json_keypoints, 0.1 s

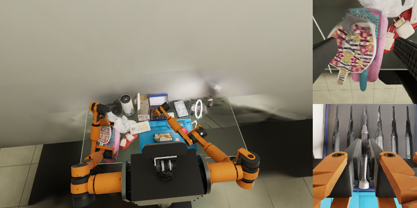R 649 -4 46, 49 0 -87, -1 -100 -1, 9. L 452 385 206, -1 -2 -100, -2 -100 2, 73. Camera -150 30 1440, 54 -2 -84, -9 -100 -3
{"right": {"points": [590.5, -5.0, 150.8, 649.4, 10.0, 46.4, 649.1, -19.0, 46.0]}, "left": {"points": [453.5, 387.7, 325.8, 451.5, 339.0, 206.8, 453.0, 431.6, 204.9]}}

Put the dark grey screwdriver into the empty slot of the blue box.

{"right": {"points": [590.3, -5.7, 149.0, 649.4, 4.7, 44.5, 649.2, -15.3, 44.4]}, "left": {"points": [453.5, 387.7, 325.8, 451.6, 339.0, 206.8, 453.1, 431.5, 204.9]}}
